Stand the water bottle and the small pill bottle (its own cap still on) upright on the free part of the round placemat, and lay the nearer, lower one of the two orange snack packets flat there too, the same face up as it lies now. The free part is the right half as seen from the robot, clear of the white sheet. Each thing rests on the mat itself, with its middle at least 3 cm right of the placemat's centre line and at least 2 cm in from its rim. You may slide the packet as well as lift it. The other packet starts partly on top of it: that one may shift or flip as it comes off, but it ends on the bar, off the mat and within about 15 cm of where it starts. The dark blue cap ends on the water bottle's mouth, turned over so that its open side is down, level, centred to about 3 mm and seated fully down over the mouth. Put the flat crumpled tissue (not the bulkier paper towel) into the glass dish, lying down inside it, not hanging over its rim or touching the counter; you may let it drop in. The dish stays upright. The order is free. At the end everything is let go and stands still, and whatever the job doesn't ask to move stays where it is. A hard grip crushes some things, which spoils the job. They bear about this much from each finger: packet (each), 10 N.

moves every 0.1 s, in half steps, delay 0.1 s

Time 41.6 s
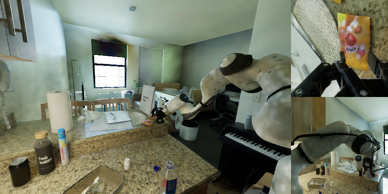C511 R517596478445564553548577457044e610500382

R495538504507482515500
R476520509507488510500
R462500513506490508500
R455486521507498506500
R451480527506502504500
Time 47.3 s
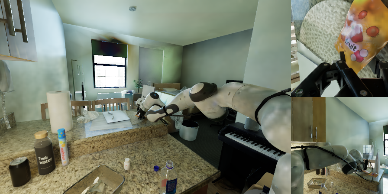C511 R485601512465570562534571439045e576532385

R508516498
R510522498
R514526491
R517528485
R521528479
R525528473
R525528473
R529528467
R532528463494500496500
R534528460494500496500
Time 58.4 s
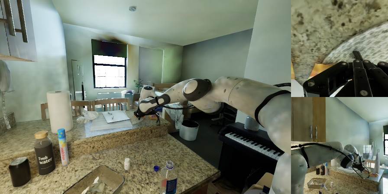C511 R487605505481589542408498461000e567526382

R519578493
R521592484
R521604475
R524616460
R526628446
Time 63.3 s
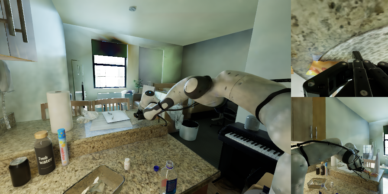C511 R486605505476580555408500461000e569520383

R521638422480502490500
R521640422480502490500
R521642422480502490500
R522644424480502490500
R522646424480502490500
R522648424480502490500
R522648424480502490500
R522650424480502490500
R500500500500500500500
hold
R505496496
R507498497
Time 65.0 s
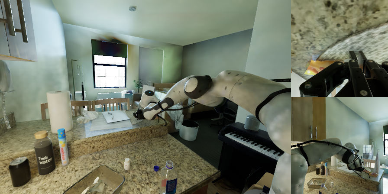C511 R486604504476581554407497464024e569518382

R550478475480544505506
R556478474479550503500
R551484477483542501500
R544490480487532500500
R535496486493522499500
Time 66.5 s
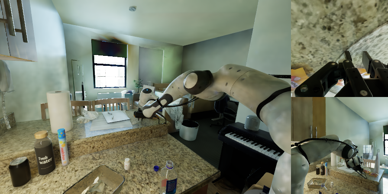C511 R490605501485584552401490488027e568512381

R538588419491504495500
R539588412489506494500
R540590405484506494500
R539590403484506494500
R538590405484506494500
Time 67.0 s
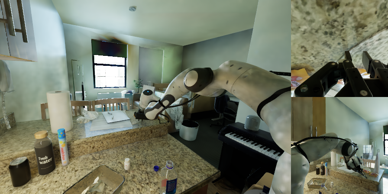C511 R491605498485583554401490489027e568509380

R534586407484504494500
R533586408483502492500
R533586408485502491500
R500500500500500500500
R500500500
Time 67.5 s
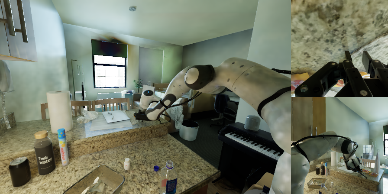C511 R491605495485582554401489489027e568506379

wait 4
R504488498
R506476495
R503450468499496498500
R501426445497490495500
R487422396493478490518
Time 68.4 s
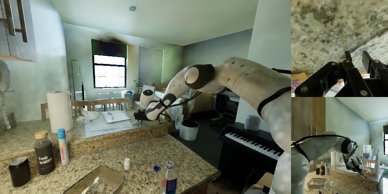C511 R489603494483582554401488488027e568503378

R477426354491468484518
R472438324486462480516
R473446308487458477507
R476452304487456477500
R481454306487456477500
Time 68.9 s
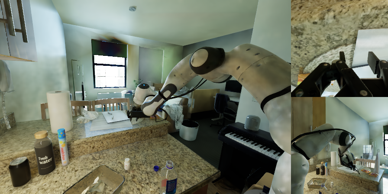C511 R475594467477587544407494465045e569489372

R483462310487456477500
R484470312487456477500
R483480314489456476500
R481490320490456478500e499436445
R479500325490458478500
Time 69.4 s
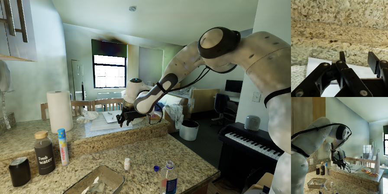C511 R462591432476593528421499439045e568479365

R479508329492458477500
R473518332493458479500
R470524335493458479500
R468532341493458481500
R464540345492458482500
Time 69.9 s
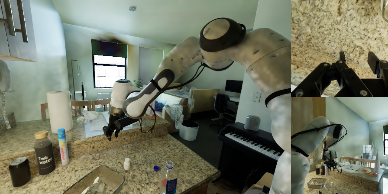C511 R451597395482597514444502417045e562477360

R458550347490458483500
R453556350490460483500
R453552370491464484500
R453546387491468486500
R463534425494476492500
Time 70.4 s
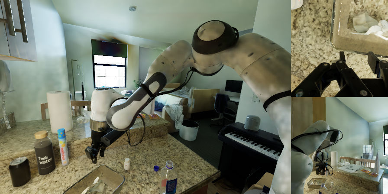C511 R443606367489599504466500406045e554482358

R472522453497484493500
R486510484498492496500e481512493
R495502503
R500496513
R504496518
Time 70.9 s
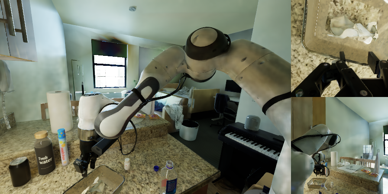C511 R439609359491600500473498404045e549486357

R506496517
R504496514
R503496507
R503494503
R503494501
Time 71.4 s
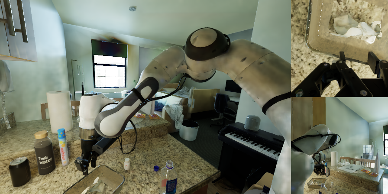C511 R439609361492600501472498404045e549486357

R504494500
R505494502
R505494502
R505496502
R504500500
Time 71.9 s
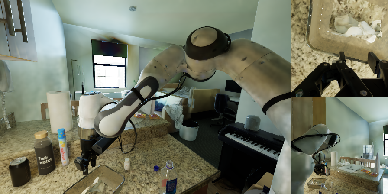C511 R439608362492600502472499404045e548486357

R505502497
R505502496
R503502497
hold
hold
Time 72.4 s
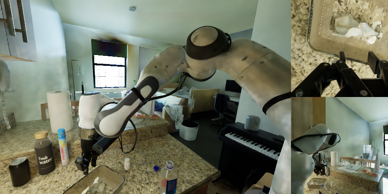C511 R440609361492600502472500404045e548486356

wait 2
R500512500
R500526500
R497554499
R492576497
R493586490
R497590488
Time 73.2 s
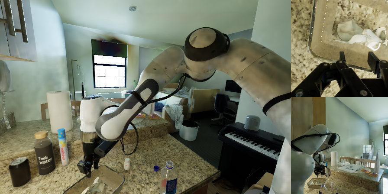C511 R443617361495600502472501404045e547487356

R511568486499500507500
R526546484501500506500
R537528481501500506500
R544514480501500506500
R535506486501500506500
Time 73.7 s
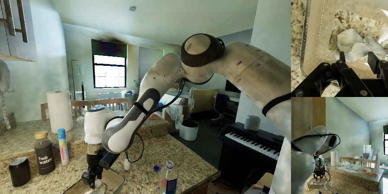C511 R448624359494600501472500404045e547489357

R535500490501500506500
R533498491503500505500
R531498490503498505500
R525498488503498505500
R516498491501498506500
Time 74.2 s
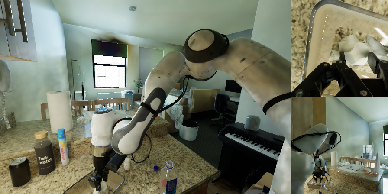C511 R455624357495600501472500404045e549486357

R514500491501500506500
R512500492501500506500
R512500492501500506500
R514500491501498506500
R508500494501498506500
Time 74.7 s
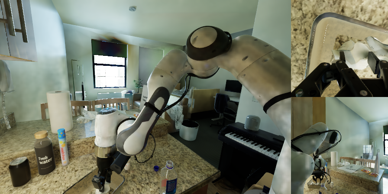C511 R459625356495600501472500404045e551484357

R502500495501498506500
R496500495502498508500
R494500496502498508500
R494500496501500506500
R493500494501500506500
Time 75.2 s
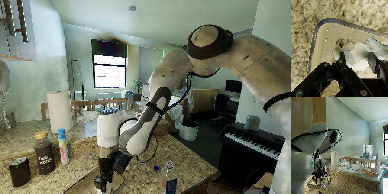C511 R460625356494600502472500404045e551483357

R494500496
R494500496
R496500495
R496500495
R496500495
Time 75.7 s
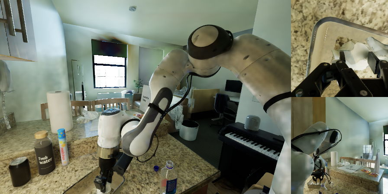C511 R459624356492600502472500404045e552483357

R497500497
hold
hold
R500504500
R500504500
